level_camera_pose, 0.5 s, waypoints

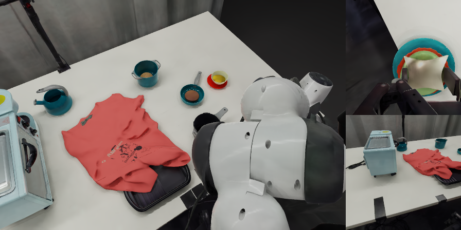R 410 830 372, -6 99 -14, -11 13 99, 56. Camera 871, 0 86 51, 100 0 0
R603707343494599486489513599056

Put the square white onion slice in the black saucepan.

R602683342494599486489513599049
